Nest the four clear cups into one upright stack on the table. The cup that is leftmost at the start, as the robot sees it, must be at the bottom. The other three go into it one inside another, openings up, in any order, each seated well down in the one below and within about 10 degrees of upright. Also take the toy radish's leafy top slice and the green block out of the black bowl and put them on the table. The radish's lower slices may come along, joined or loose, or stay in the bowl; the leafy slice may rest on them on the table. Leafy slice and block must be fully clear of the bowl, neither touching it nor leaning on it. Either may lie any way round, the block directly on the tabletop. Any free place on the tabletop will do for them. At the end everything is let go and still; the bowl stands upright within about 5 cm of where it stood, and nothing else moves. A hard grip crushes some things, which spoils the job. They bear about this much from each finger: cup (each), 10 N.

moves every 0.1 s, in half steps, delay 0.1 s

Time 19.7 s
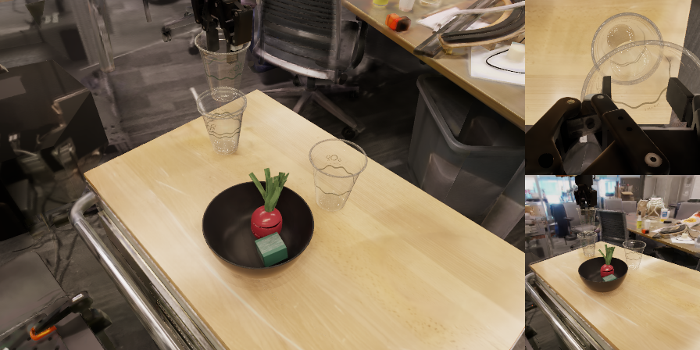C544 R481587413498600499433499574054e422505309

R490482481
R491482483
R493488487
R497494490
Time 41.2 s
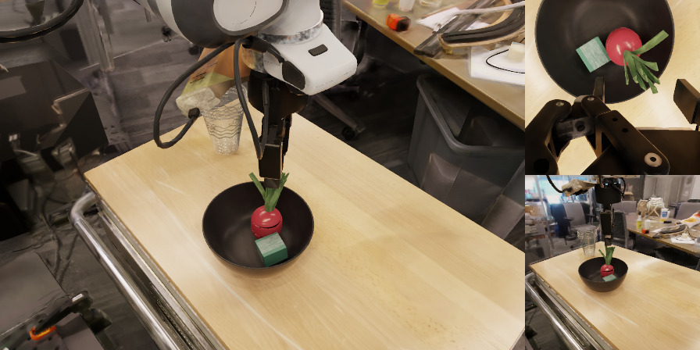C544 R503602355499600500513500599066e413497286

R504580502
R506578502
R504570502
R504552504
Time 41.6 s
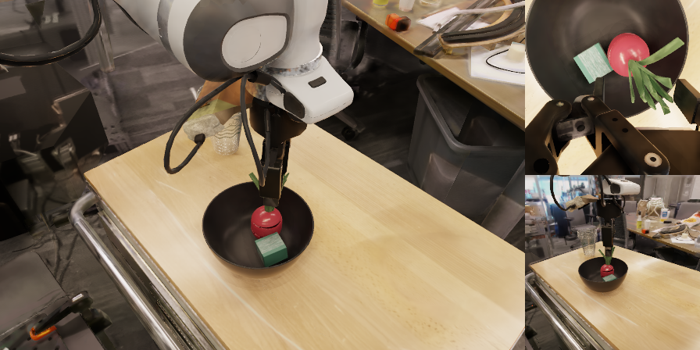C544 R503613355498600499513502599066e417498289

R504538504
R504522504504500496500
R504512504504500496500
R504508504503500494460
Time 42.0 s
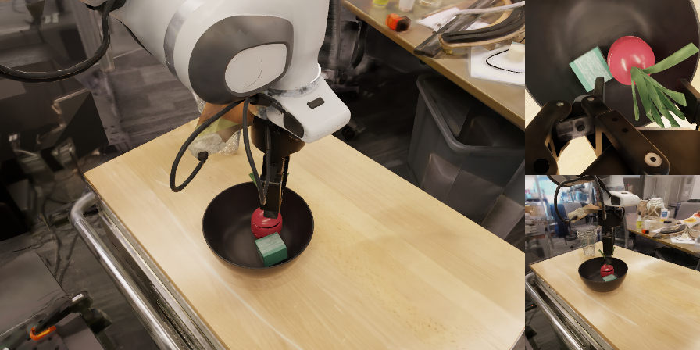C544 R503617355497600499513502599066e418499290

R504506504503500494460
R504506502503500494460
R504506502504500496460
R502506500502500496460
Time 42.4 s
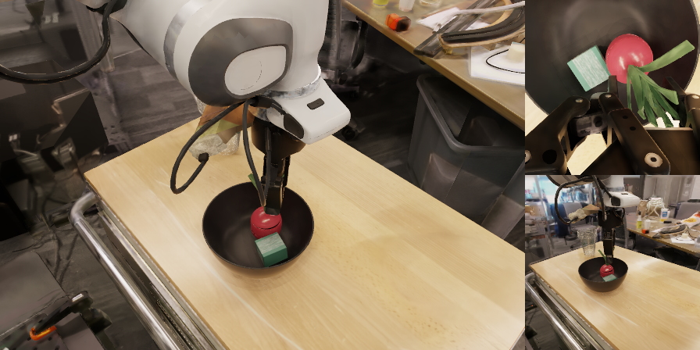C544 R503617355499600500513501599035e419499290

R500502500502500498465
R500502500502500498466
R498502498500500498466
R498502498500500498466
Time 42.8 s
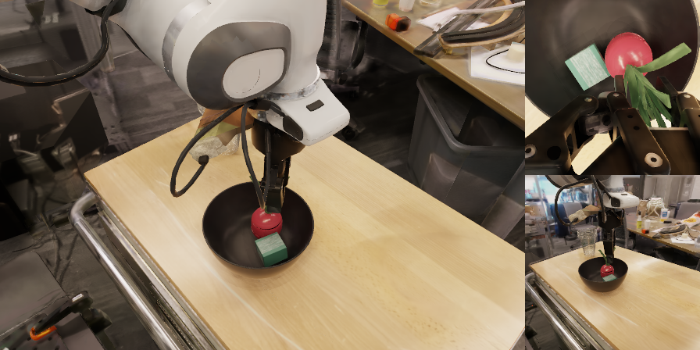C544 R504617355500600500513500599034e418499290

hold
hold
hold
hold
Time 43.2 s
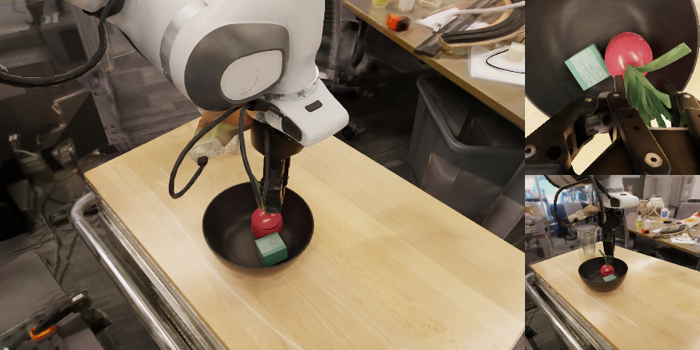C544 R504617355500600501513499599034e418498290

hold
R498476500
R500450500
R507404511
R514360523
R532352552
R550362576
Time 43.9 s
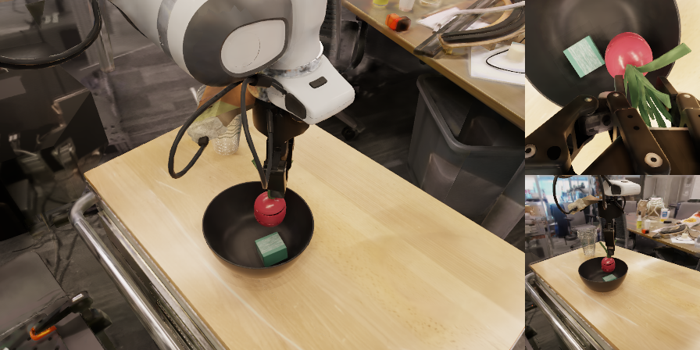C544 R506604358502600502513497599034e417498289

R567420603494500504490
R580476622493502507490
R578544616493504507490
R571590605493504509490
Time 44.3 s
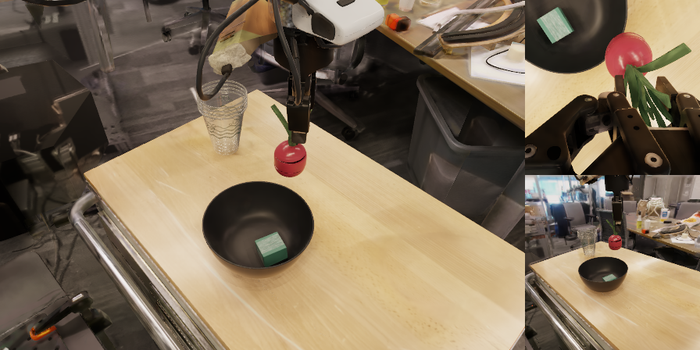C544 R515594371503600503511496599034e422501295

R550608576493504509490
R539606557494504504490
R525584538
R514566529
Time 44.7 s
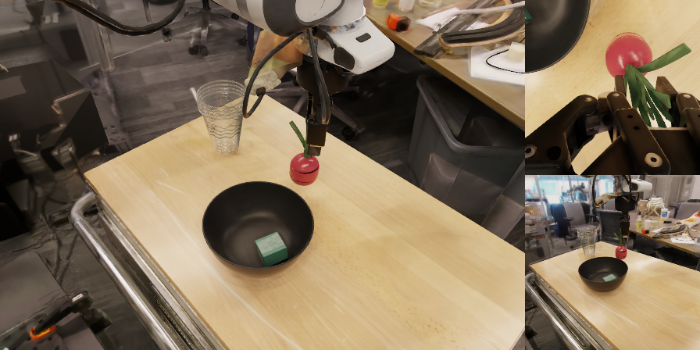C544 R521613379500600500511500599034e432507305

R508540521
R506526520
R503510516
R501504516
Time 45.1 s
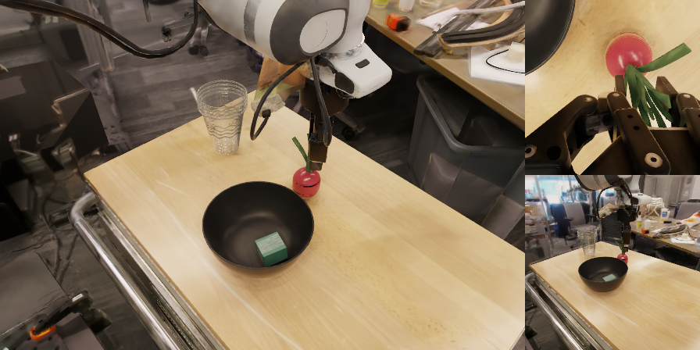C544 R522618380501600500511500599034e435509308

R501504514
R501504514
R499504514
R499504514
R499504514
R501504512
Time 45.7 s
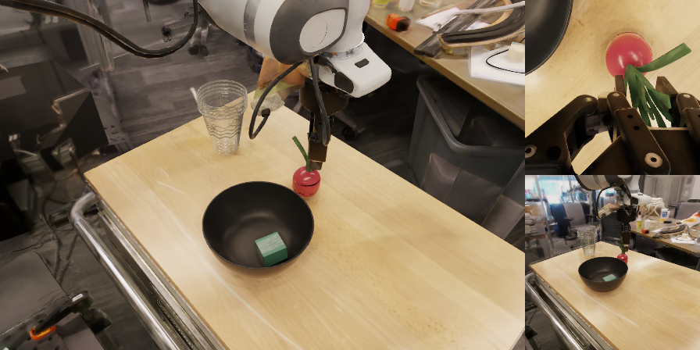C544 R522618380501600500512500599034e435509308

R501504508
R502504504
hold
R500504496
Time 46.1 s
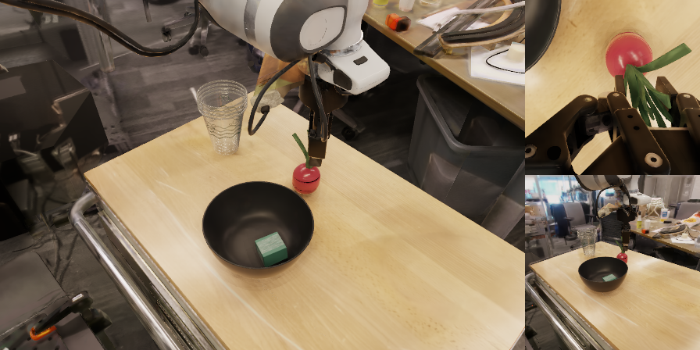C544 R522618382501600500513499599034e435510309

R500504494
R498504494
R498504494
R498502494498500502532
R498500494498500502532
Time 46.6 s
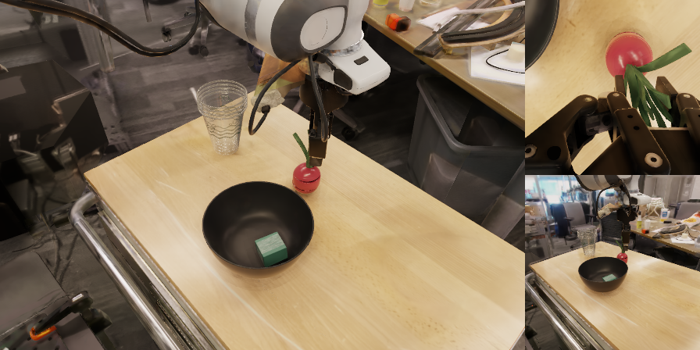C544 R522618382501600501513499599034e436510309

R498476494498500502532
R500448494498500502526
R499398490498502500517
R497360484498502502508
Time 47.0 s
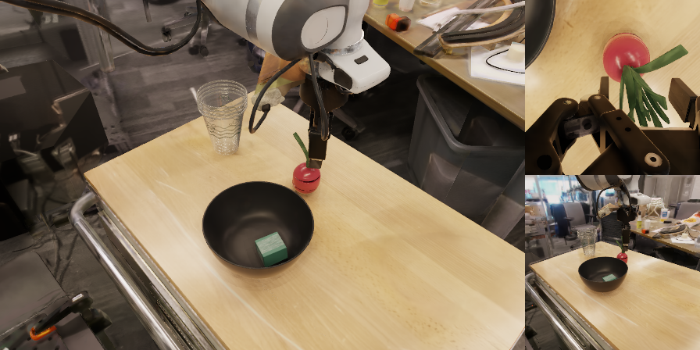C544 R522616384500600501513499599066e435510309

R485354465498520500500
R474362448498536500500
R450408408498566500492
R429448373498588502492
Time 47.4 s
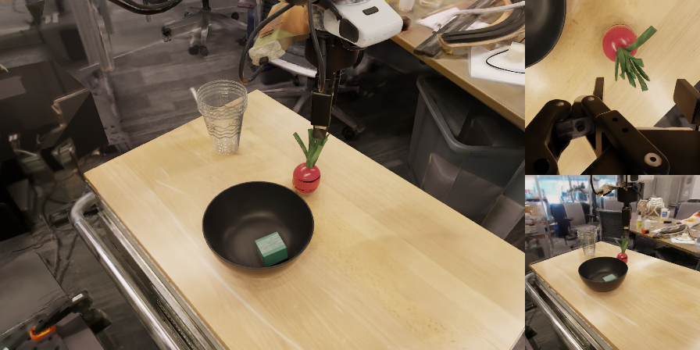C544 R522598381501600501529499596064e431506304

R411490341498602502494
R397514322498608502500
R395542326498606498500
R398562336498602496500
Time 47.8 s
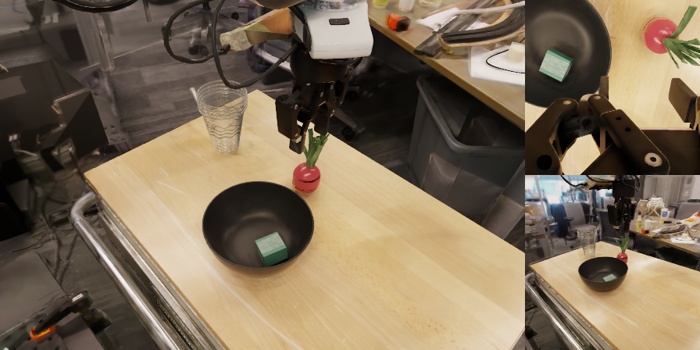C544 R513599362497600500575502566058e422500294

R415580366500570494500
R433588395500538494500
R454576428500516494500
R472562450500506494500
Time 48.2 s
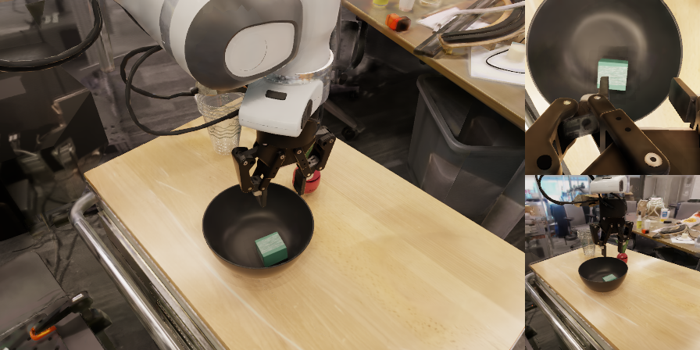C544 R503613348497600500591503542058e415498286

R483532467500502494500
R492510475500500494500
R496498478500498494500
R498494478500498494500
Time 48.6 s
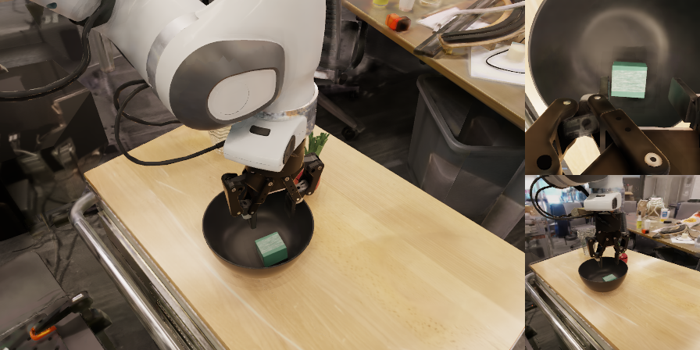C544 R501618347498600501592502540058e415498285

R498492478498498494500
R496492478
R493490485
R493492493
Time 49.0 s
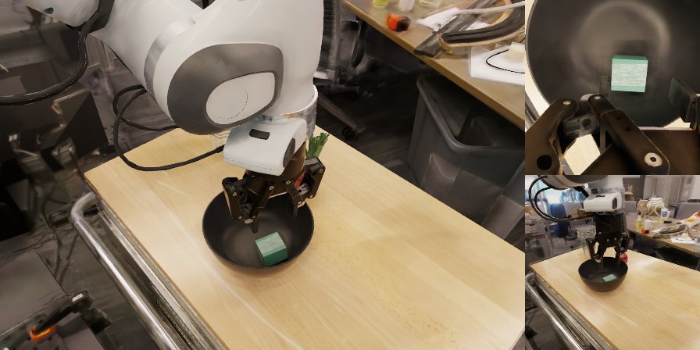C544 R502618344500600500591501541058e414497285

R494494498
R496498500
hold
R502504502
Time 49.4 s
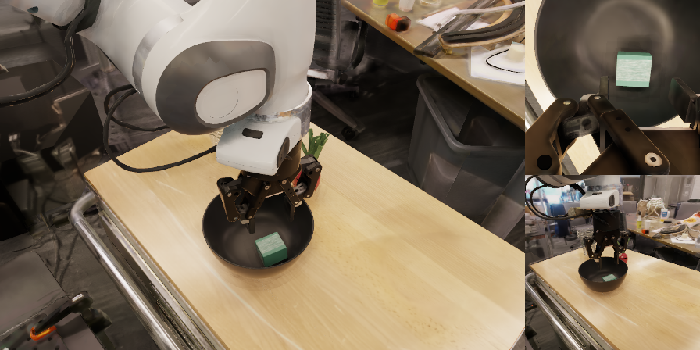C544 R501617344500600500591500541058e413497283

R504504502
R504502502
R504502502
R504502504
R502502504
R504502504
R504502502
R504502502
R504502502
R504500502
R504500502
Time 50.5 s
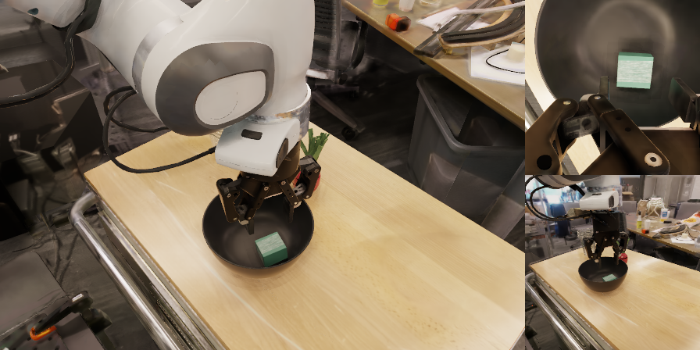C544 R501617344500600500591500541058e413497283

R504498502
hold
hold
hold
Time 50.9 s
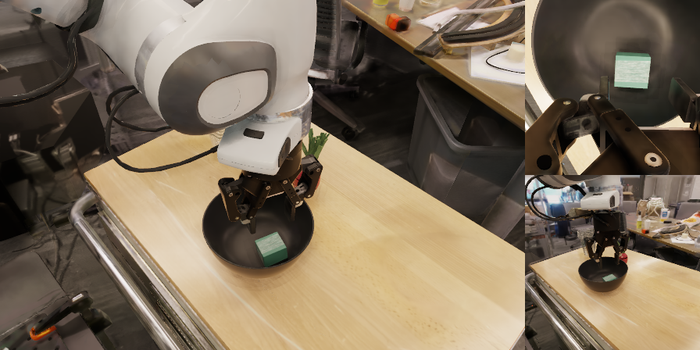C544 R501617344500600500591500541058e413497284

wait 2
R498520498
R498538496500502502500
R498558498
R496570498
R494568498
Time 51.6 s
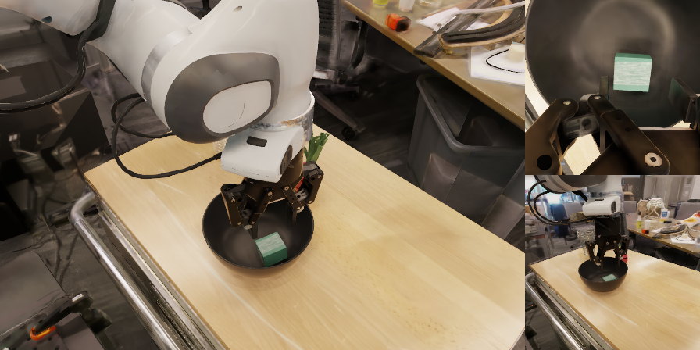C544 R502622344500600499591501541058e416498286

R492560499
R492544501
R492532501
R492520501506502500500
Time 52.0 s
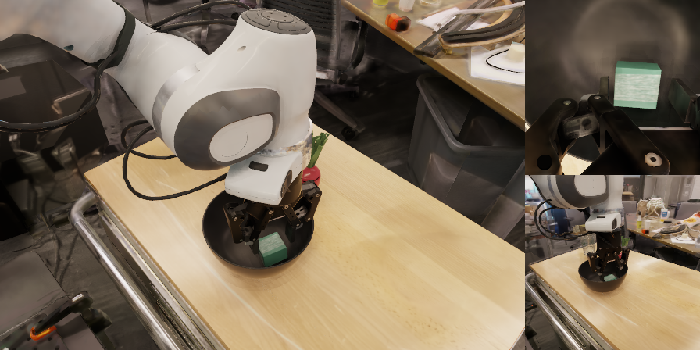C544 R502630344500600498591501541058e420499290

R490512501506502500500
R490506501
R488504499
R488504499504502500460
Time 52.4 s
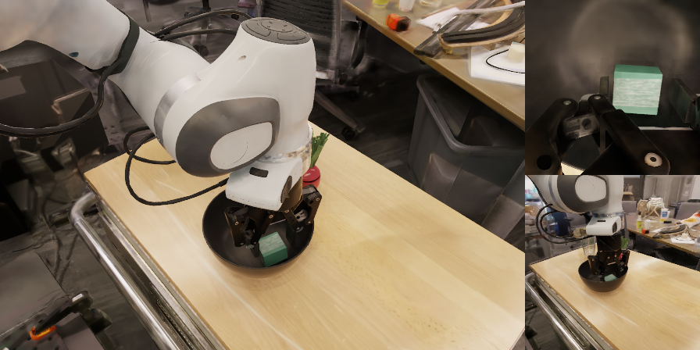C544 R502631344500600498591501541058e421499290

R488504499504502500460
R490504499504502500460
R492500499504500502460
R494498498502500500460
